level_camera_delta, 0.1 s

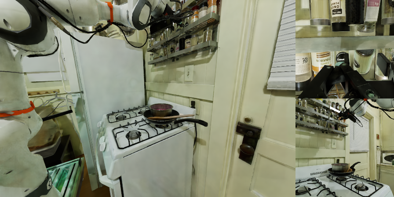R 199 -312 673, 72 18 67, -68 0 73, 50. Camera 327, -1 21 98, 100 5 0

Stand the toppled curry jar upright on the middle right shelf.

R516496528500494499501
